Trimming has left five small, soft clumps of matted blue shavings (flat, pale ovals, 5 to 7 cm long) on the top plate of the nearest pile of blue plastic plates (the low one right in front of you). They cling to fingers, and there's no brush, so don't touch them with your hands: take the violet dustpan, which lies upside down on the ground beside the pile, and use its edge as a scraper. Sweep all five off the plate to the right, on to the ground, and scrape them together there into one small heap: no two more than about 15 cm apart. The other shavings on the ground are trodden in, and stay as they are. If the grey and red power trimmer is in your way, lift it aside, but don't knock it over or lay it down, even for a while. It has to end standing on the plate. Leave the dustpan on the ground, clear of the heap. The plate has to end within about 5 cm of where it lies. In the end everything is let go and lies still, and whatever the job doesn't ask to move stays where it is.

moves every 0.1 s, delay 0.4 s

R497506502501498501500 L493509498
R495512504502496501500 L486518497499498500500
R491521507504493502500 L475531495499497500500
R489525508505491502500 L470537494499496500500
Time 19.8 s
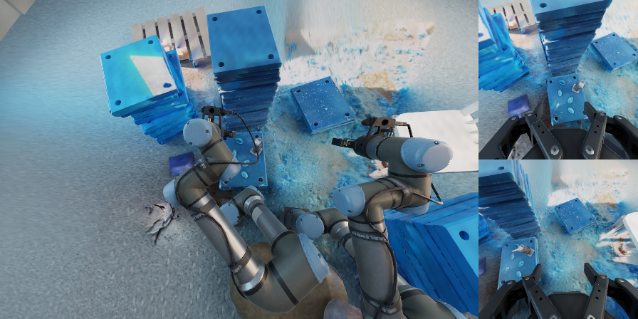C573 R604647313506586550599501487087 L470652330506588547599501486087

R485535511506487504500 L462547492499496500500
R483540514507485504500 L458552491498495500500
R481546516508484505500 L454557490498495500500
R479547516509484505500 L454557490498495499500
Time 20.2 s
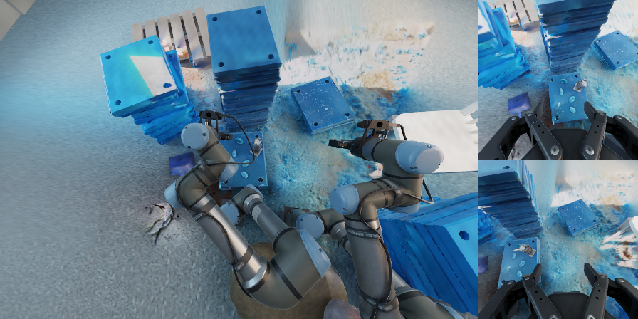C573 R602653314501585553600503493087 L464660329505589546599501488087

R479549515509483505500 L454557490498495499500
R479548515509483505500 L454557490498495499500
R480549516508483505500 L454558490498495500500
R479548516508483505500 L454558490498495500500
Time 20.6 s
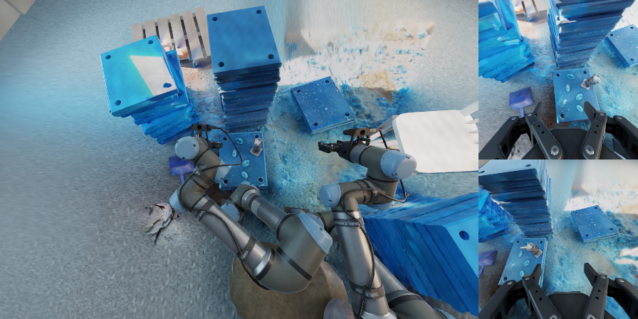C573 R596667319486579560599508512087 L449679325502590544600501494087

R479549516508483505500 L455558490497495500500
R479548515509483505500 L454558490497495499500
R480549515509483505500 L454558490498495499500
R480549514509483505500 L454557489498495499500
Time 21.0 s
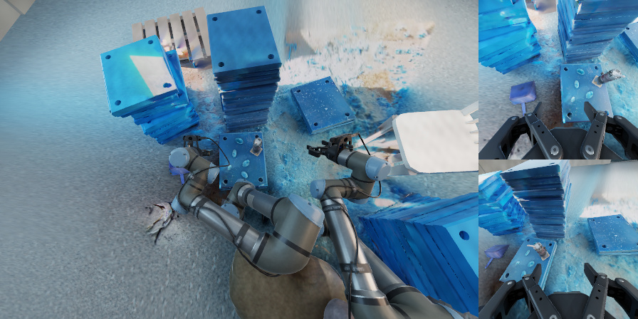C573 R588685325468571563593512534087 L432700322500591542600500500087

R480549515508483505500 L455557489498495500500
R479548515508483505500 L455558489498495500500
R479548515508483505500 L455558490498495500500
R479548515509483505500 L455558489498495499500
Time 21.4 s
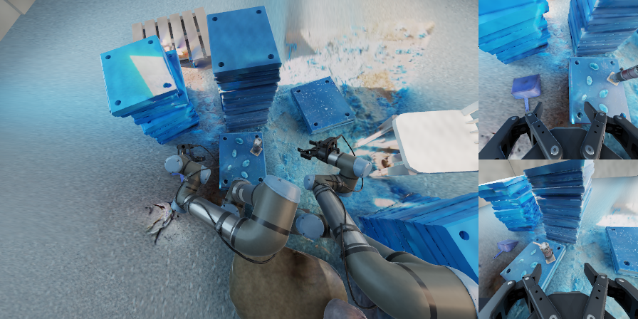C573 R580704332448560561581512557087 L414723318498592539600499507087

R480548515509483505500 L455558490497495499500
R480548515509483505500 L454558489498495500500
R480548515509483505500 L454557490498495500500
R479548515509484505500 L454557489498494500500
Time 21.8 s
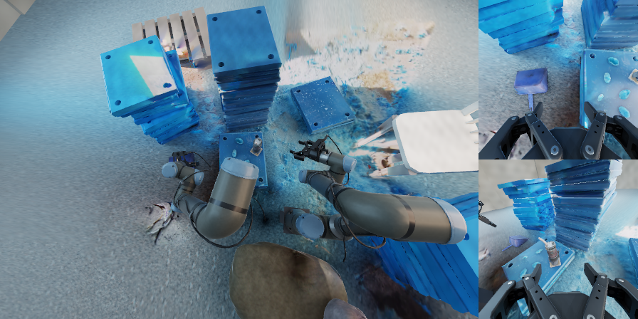C573 R573720336434551555568510572087 L399742315496593537599499512087

R475545515507486504500 L454557490498495499500
R471543515506488503500 L454558489498495500500
R466538516504492502500 L454558489498495500500
R463534516503496501500 L454558489497494500500
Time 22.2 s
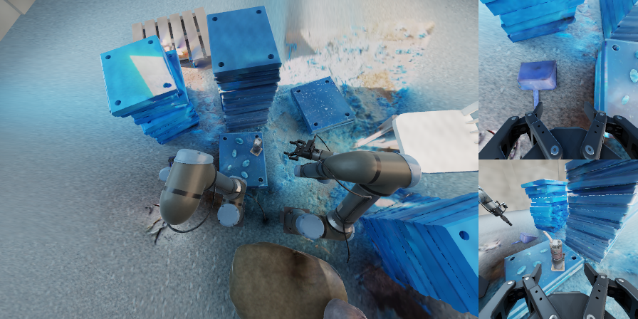C573 R565739343419539543548504587087 L381765312494594533598499519087

R465527514 L459552490498495499500
R470523512 L464546491498496499500
R479516509 L472535493499497500500
R483512506 L476529494499497500500
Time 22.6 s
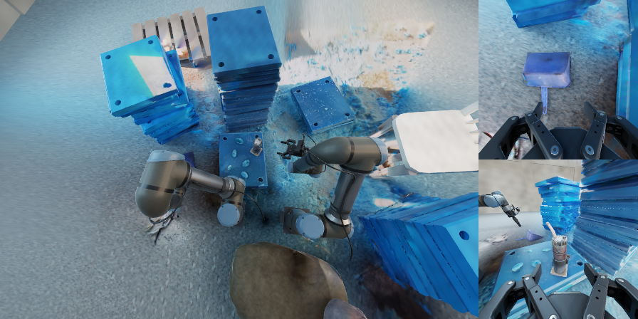C573 R553753349413534536538500592087 L364786308492595530597500526087

R492506503 L487516496
R496503501 L494507497
hold
hold
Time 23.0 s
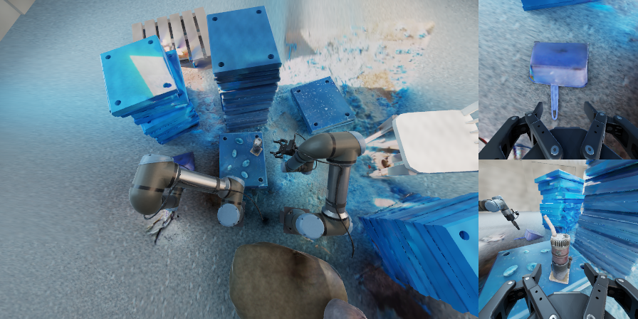C573 R545759352413534536538500592087 L354799306492596528596500529087

R491504503 L498509501499500500493
R483508506 L496518503499500500493
R466515512 L492537509498500500477
R457518516 L491548513498501499484
R454519518 L492551514498501499477
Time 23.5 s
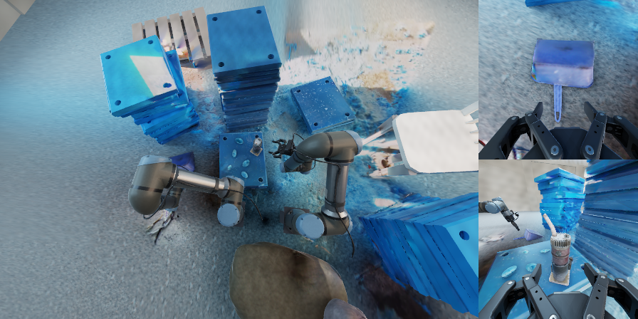C573 R543761353413534536538500592087 L351803305491596528595500530087

R459517516 L494545512498501499492
R468514513 L497533510499501500493
R473511510 L498526508
R486506505499500500460 L500513505500500500460
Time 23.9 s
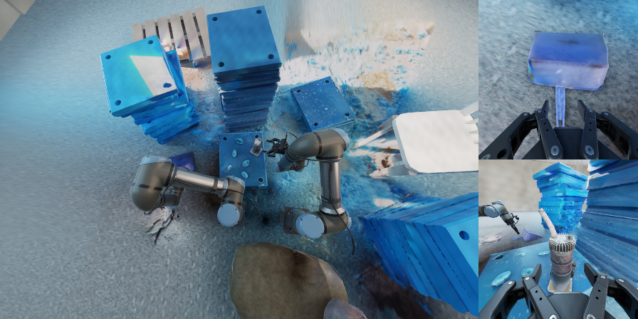C573 R529766358413534536538500592087 L348818308492596526595500530064

R494503502499500500460 L501506504500500500460
R500501500500500500460 L501500502500500500460
R500500500500499500460 L501500502500501500461
R499500500500499500460 L501500502500501500471
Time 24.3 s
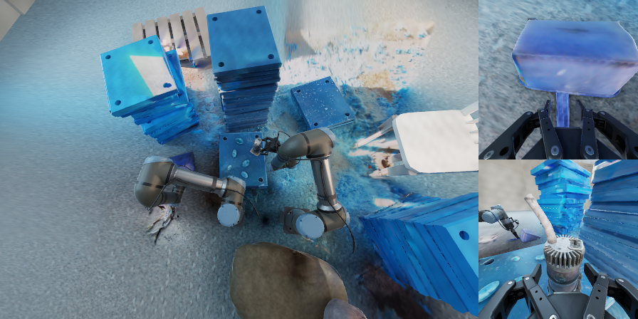C573 R519770362413534536538500592086 L347828311492597525596500530055

R500500500500500500460 L501500502500500500471
R500500500500500500460 L501500501500500500471
hold
hold
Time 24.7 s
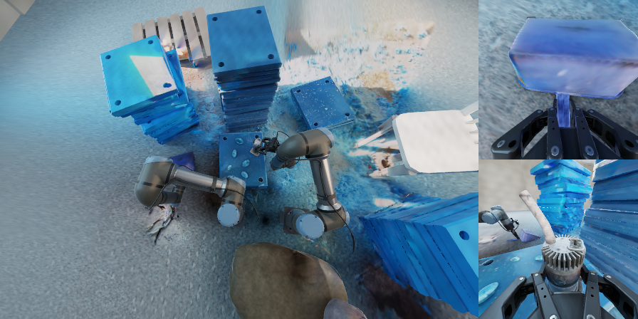C573 R519771362413535535538500593067 L347828311492597525596500530028

hold
hold
hold
hold
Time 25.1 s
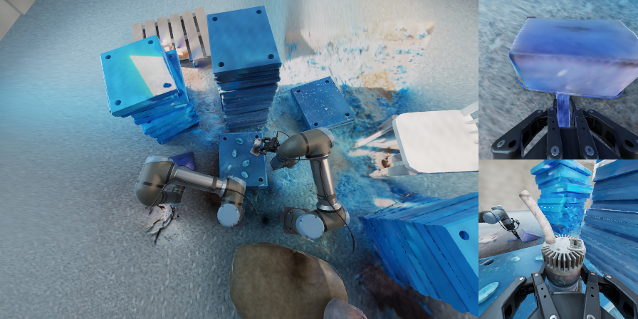C573 R519771362413535535537500593067 L347828311492597525596500529028

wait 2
R500490500 L500489500498500499490
R500480500 L501478500496500499490
R501463500 L501457502492500498490
R501453501 L501445503490500498490
R511455499501502501490 L502435504488504498490
R521462497 L503435504487508499490
R541474493501505500490 L505439507486516501490
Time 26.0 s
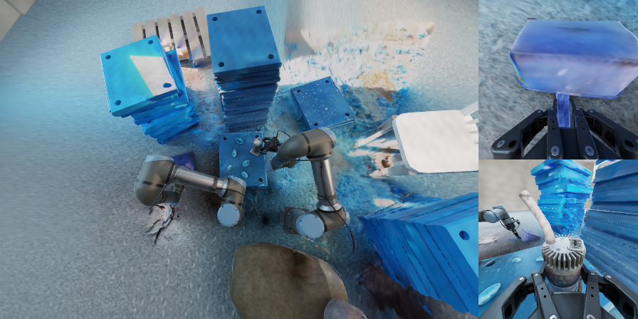C573 R519766362413535535537501593067 L348822311494598520596500529028

R553478491501505500490 L505443509486522503490
R566483489501508500490 L508446515486527504490
R569481489501507501490 L509445520486529504490
R571481488501508500490 L512445528486529504490
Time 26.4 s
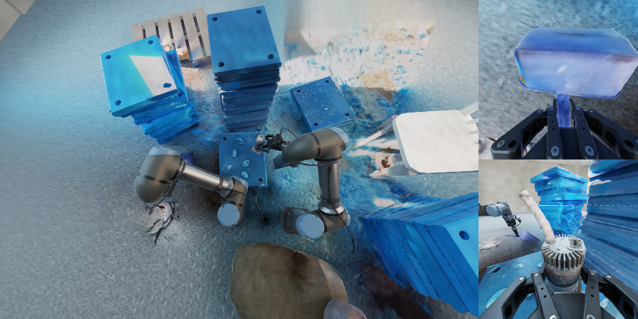C573 R524753361414535537540501592067 L349801312497600506597502523028

R571480488501507500490 L514445531486529504490
R572481487501508500490 L519448537486529504490
R572480487501508500490 L522450541486530504490
R572481487501508500490 L530457546488531504490
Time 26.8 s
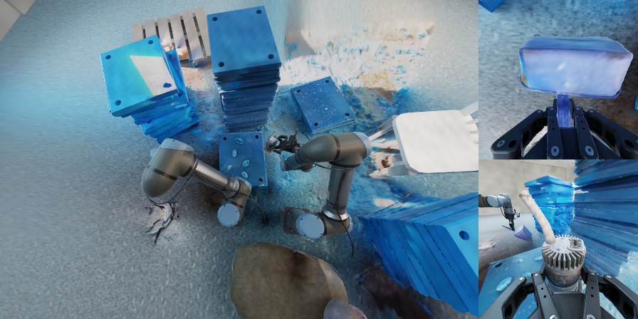C573 R547747357417535544548501588067 L352782318492599490599507489028

R572480488501507500490 L535462549489531505490
R572481488501507500490 L545472551491531505490
R572481487501507500490 L550478552492531506490
R572481487501508500490 L558487551494531506490
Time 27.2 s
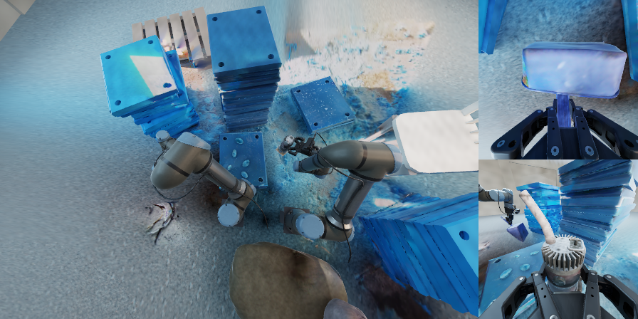C573 R577740351423535554557501582067 L361762333479595477585506448028

R572480488501508500490 L561493550496530506490
R572480488501508500490 L567498549497529505490
R572480488501507500490 L569500548498529505490
R568481489501507500490 L569502544498527504490
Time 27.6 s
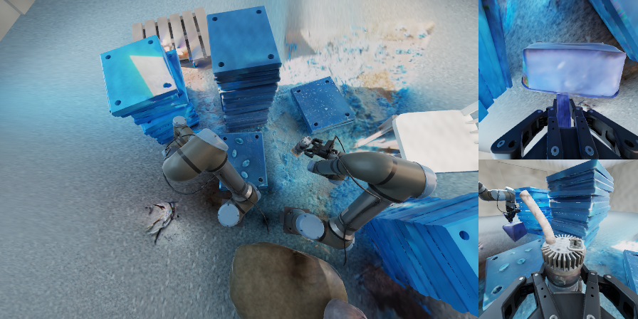C573 R603735347428535561565501576067 L379754351464591478558504418028

R563482490501507500490 L565503540498525504490
R547486492501505500490 L549502529498518503490
R535489494501504499490 L536502521499513502490
R516492498 L517502509500506501490
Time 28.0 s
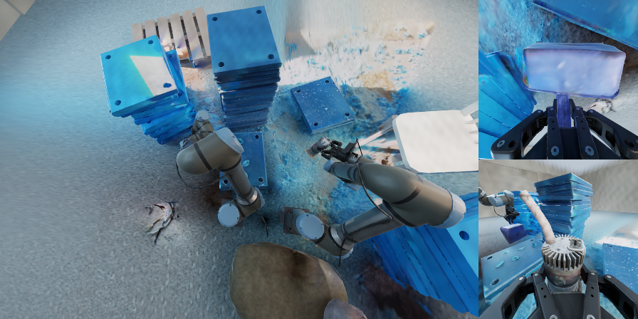C573 R626730342434535566571501570067 L401753367453588489529504404028

R507495500 L508501504
R500497501
R500497501
R500497500
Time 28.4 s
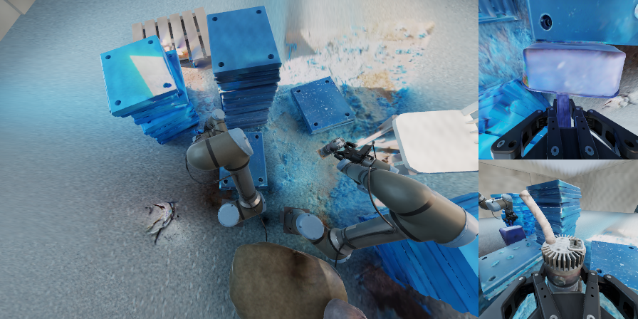C573 R643726339439535571576501565067 L419754377449586499506503400028

R500497500
R500497500
hold
hold
hold
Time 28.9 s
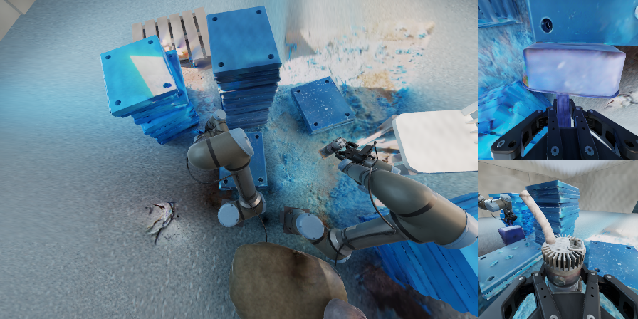C573 R643726339439535571576501565067 L419754377448586499506503400028

hold
hold
L493494500500500496490
L485488500500500492490
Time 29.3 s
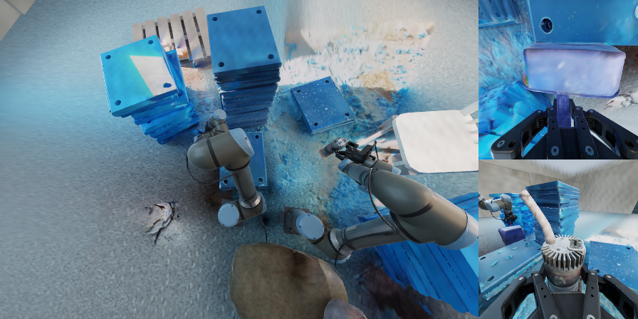C573 R643725339439535571576500565067 L419754377448586500506503400028

L483487500500500488490
L485489501501500487490
L498501501501500484490
L506508501502499482490
L510512501501499484490
L507510500501499487490
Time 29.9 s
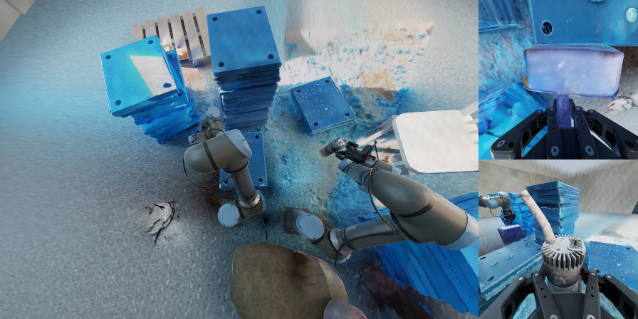C573 R643725339439535571576500565067 L415752377460592499505501400028

L502505500501500493490
L499502499
L497499500
L496498500
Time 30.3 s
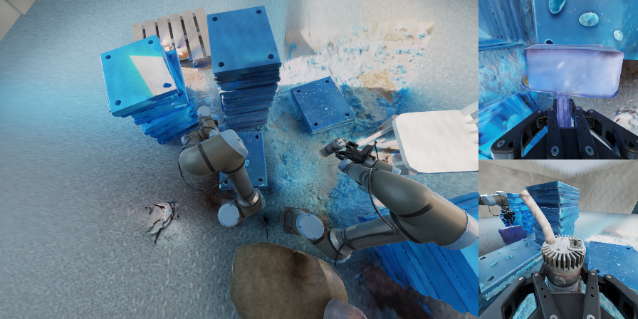C573 R643725339439535571576500565067 L419755377478598500505501400028

L496498500
L496498500
L497498500
L498499500
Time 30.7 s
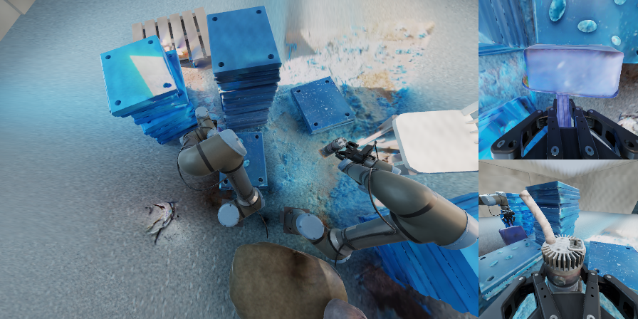C573 R643725339439535571576500565067 L420756377482598500505501400028

hold
hold
hold
hold
L500510500500500499490
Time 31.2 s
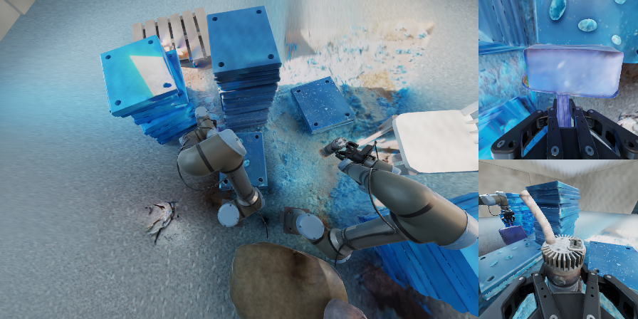C573 R643725339439535571576500565067 L419756377482598501505502400028

L501520499500500498490
L502527499
L502526498
L508518500
L515512500
L530506501
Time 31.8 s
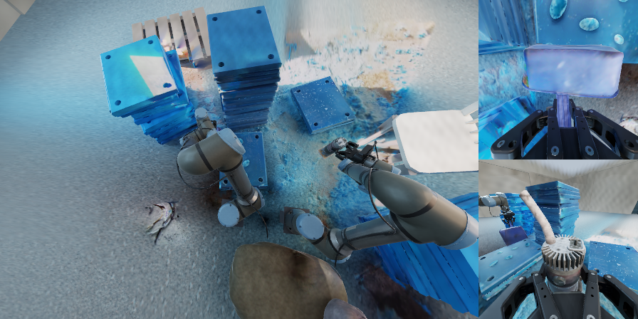C573 R643725339439535571576500565067 L419759377483599501506502400028

L540505501
L551503501
L555501502
L558501503
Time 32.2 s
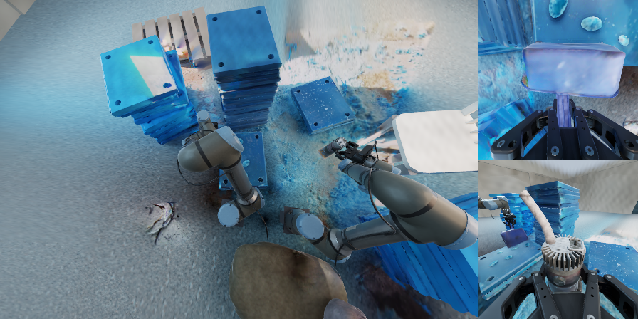C573 R643725339439535571576500565067 L421765377484599501506502400028

L558501503
L558501502
L558501502
L559501501
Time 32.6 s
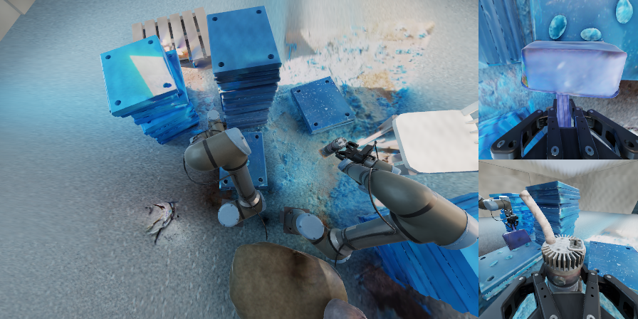C573 R643725339439535571576500565067 L441766378484599501506502400028

L560501500
L564500497
L566500495
L568500493
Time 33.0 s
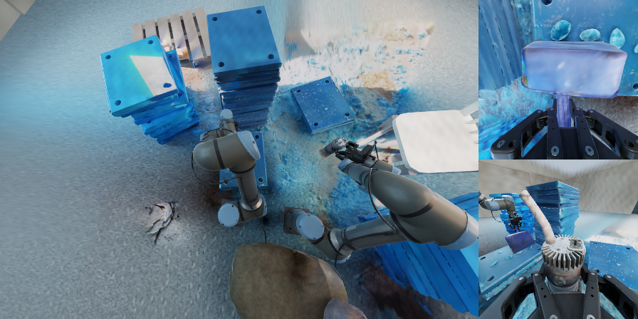C573 R643725339439535571576500565067 L458766378484599501506502400028

L567501492
L567500492
L567501491
L561498492
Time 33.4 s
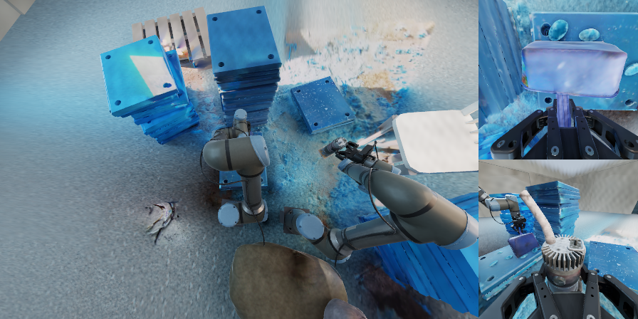C573 R643725339439535571576500565067 L481766377484599501506502400028

L553495493
L541481496
L535470498
L526467500
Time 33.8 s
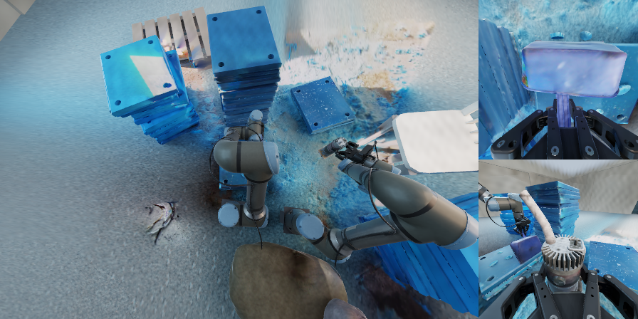C573 R643725339439535571576500565067 L507765374484599501506502400028

L520473500
L511486499
L506494499
L503500499
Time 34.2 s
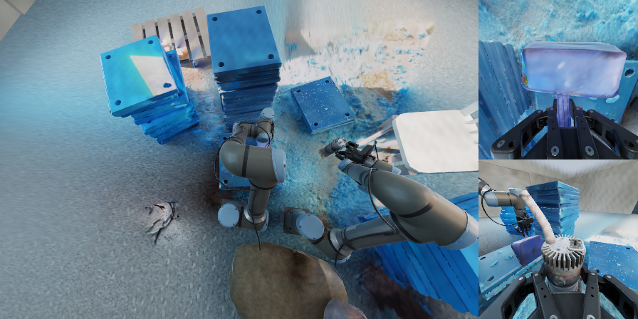C573 R643725339439535571576500565067 L519757373484599501506502400028

L503500499
L502500499
hold
hold
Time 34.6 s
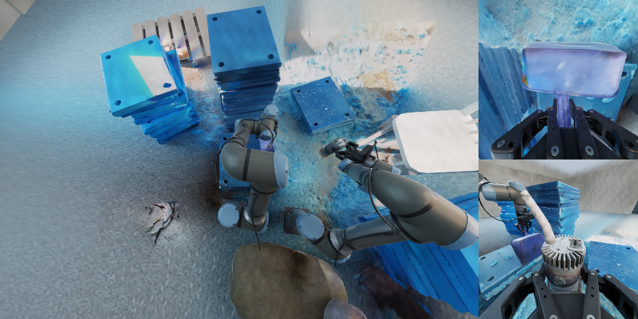C573 R643725339439535571576500565067 L521753373484599501506502400028

hold
L492500496
L483500492
L463500484
L449499479
L437499473
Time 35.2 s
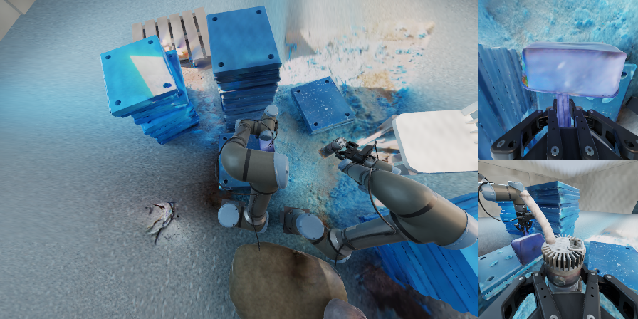C573 R643725339439535571576500565067 L522753373484599501505501400028

L433498471
L430499470500499501490
L430499470
L430499470
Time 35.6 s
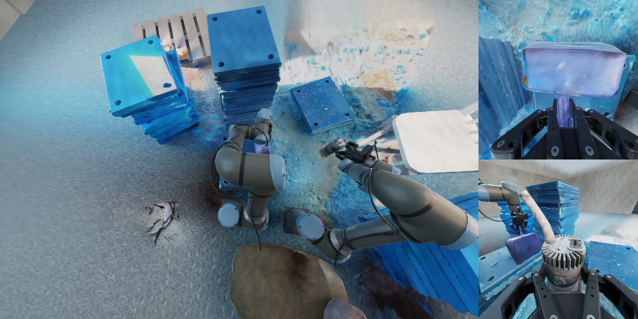C573 R643725339439535571576500565067 L509753367484599500505501400028

L430499469500500501490
L430499469
L430499469
L430499469499499501490
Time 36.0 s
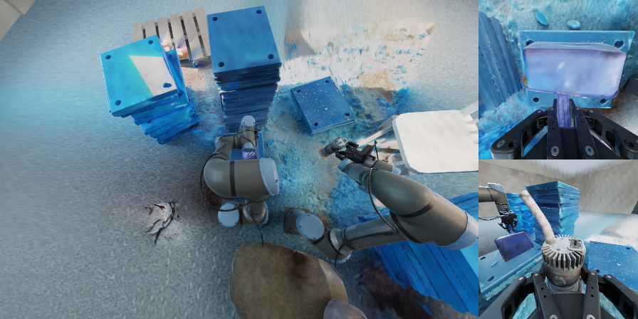C573 R643725339439535571576500565067 L485753356483599500506501400028

L430499468
L430499468
L430499468500500501490
L432499469
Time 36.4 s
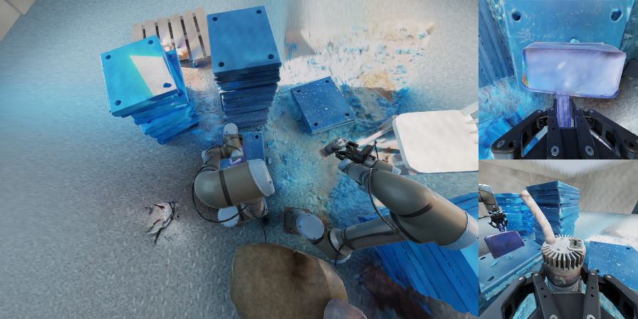C573 R643725339439535571576500565067 L460752345482598500505501400028

L433499469
L442500473
L450501477500499501490
L468510485
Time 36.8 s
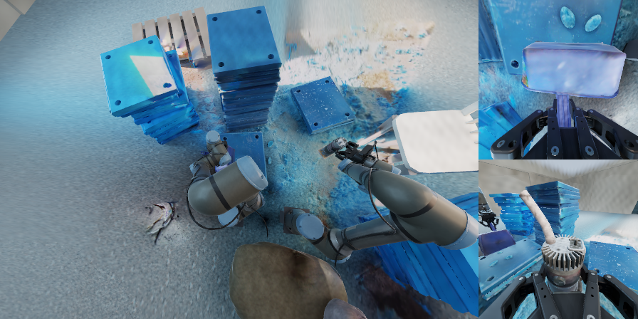C573 R643725339439535571576500565067 L432752332481598500505501400028

L480520489
L493529495
L496531497
L501526499
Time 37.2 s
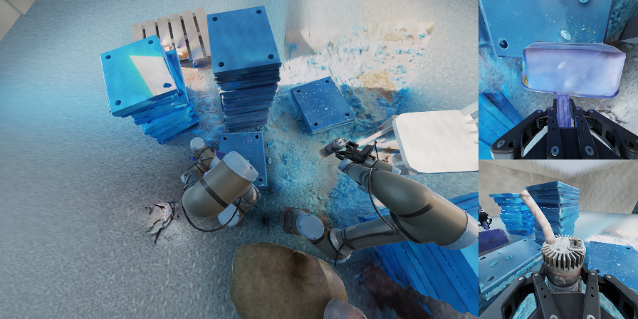C573 R643725339439535571576500565067 L415752325480598500505501400028

L503521498
L515511499
L526506500
L541501501
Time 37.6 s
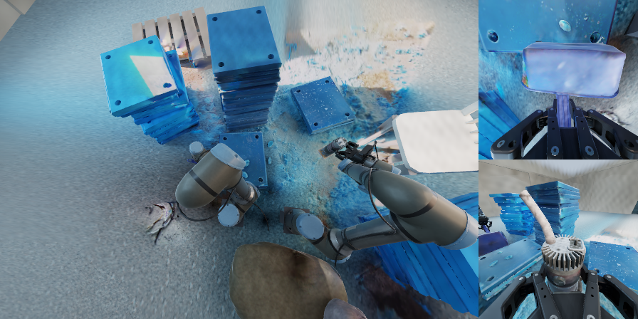C573 R643725339439535571576500565067 L412762323480598500506501400028

L548500501
L555501502
L556501502
L556501502
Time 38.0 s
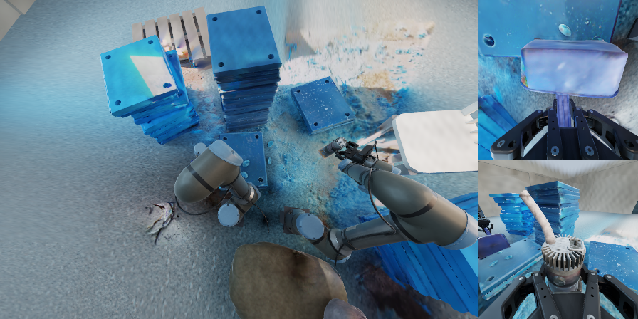C573 R643725339439535571576500565067 L418765323480598499506501400028

L557500501
L557501502
L558501503
L560501505500497500490
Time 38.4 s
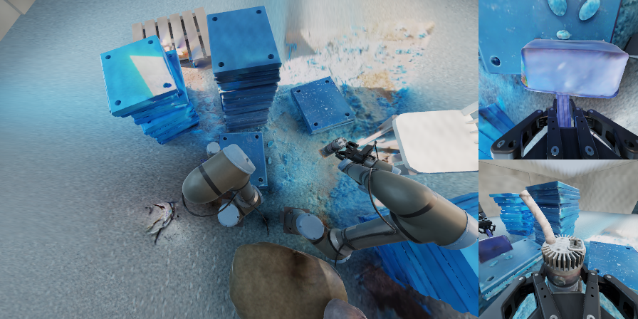C573 R643725339439535571576500565067 L438765324480598500506501400028

L562500507500495500490
L563499509500493500490
L563500510500493501490
L564501510500493500490
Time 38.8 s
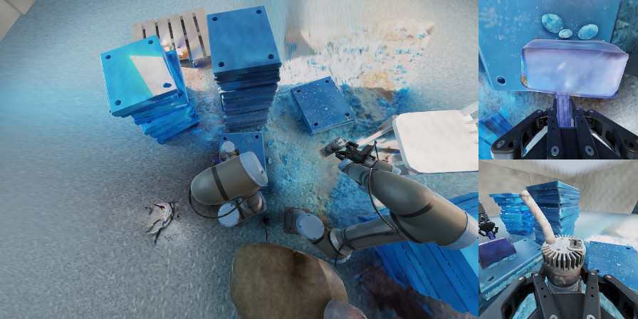C573 R643725339439535571576500565067 L461766325480598499507501400028

L564501510500493500490
L565501509500493500490
L565501509500493500490
L565497507500493500490
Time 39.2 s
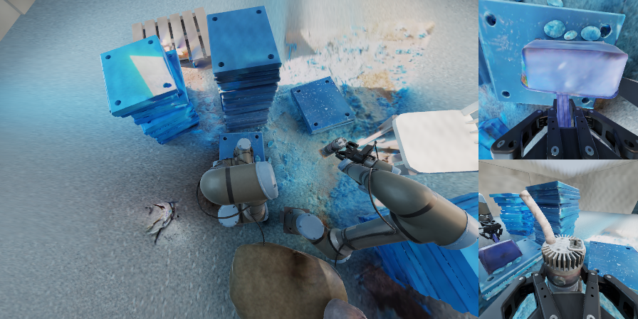C573 R643725339439535571576500565067 L485765328480598498516501401028

L563492505500492500490
L558484496500490500490
L553479489499488500490
L544482472499482500490
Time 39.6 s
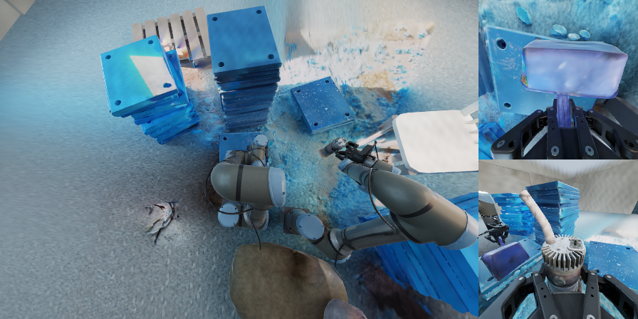C573 R643725339439535571576500565067 L506765331480598496523501403028

L540488461500477500490
L535497445501471500490
L536500439500468500490
L538503436500466500490
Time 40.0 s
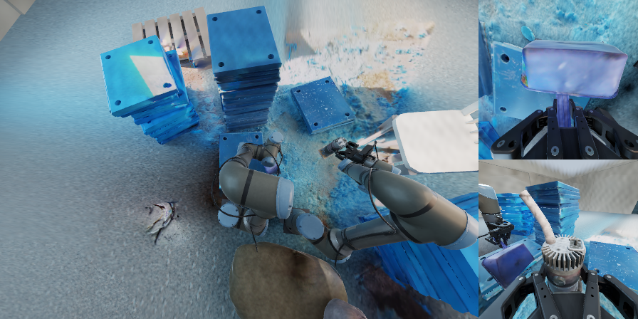C573 R643725339439535571576500565067 L526760329481598493536500407028

L540504438500466500490
L543505441500467500490
L545505444500467500490
L549504449500467500490
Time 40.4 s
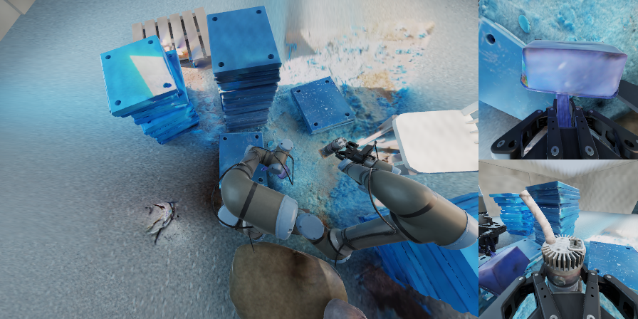C573 R643725339439535571576500565067 L540758310485598487567501426028

L551505452500466500490
L549511457499467500490
L547516462500468500490
L535525470500473500490
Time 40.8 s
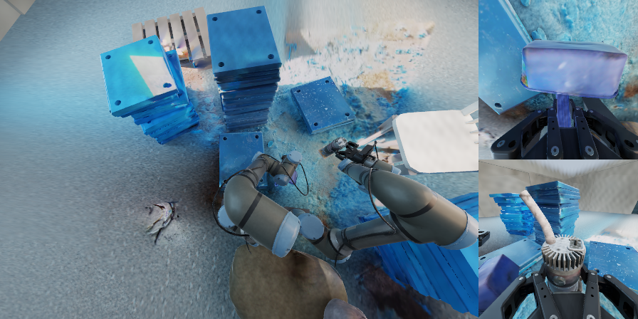C573 R643725339439535571576500565067 L556759288492598482592501461028

L526531477500477500490
L513532484499483500490
L508528488499487501490
L503516494500493501490
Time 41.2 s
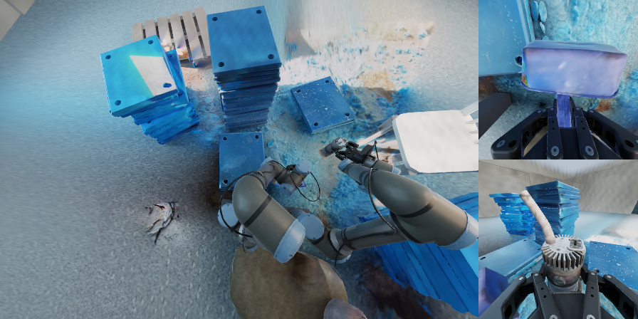C573 R643725339439535571576500565067 L573764273500598480600501501028

L501508497
hold
hold
hold
